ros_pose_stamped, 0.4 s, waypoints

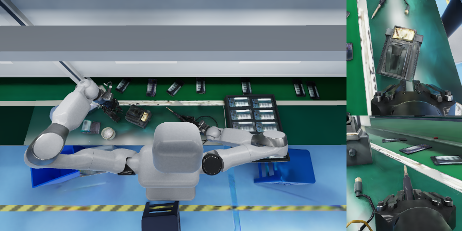R 352 -74 13, 55 72 -42, 80 -60 0, 20. L 338 317 170, -6 -30 -95, -98 18 0, 12. Camera -36 -21 1188, 32 0 -95, -1 -100 0
right_pose: {position: {x: 0.3517, y: -0.0744, z: 0.0132}, orientation: {x: -0.754, y: -0.375, z: -0.483, w: 0.239}}
right_gripper: {position: 0.0204}
left_pose: {position: {x: 0.3379, y: 0.3173, z: 0.1704}, orientation: {x: 0.631, y: -0.760, z: 0.097, w: 0.119}}
left_gripper: {position: 0.0123}

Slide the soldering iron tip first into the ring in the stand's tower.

right_pose: {position: {x: 0.3709, y: -0.0176, z: 0.1229}, orientation: {x: -0.788, y: -0.432, z: -0.380, w: 0.219}}
right_gripper: {position: 0.0000}
left_pose: {position: {x: 0.3369, y: 0.3179, z: 0.1696}, orientation: {x: 0.633, y: -0.759, z: 0.095, w: 0.120}}
left_gripper: {position: 0.0113}
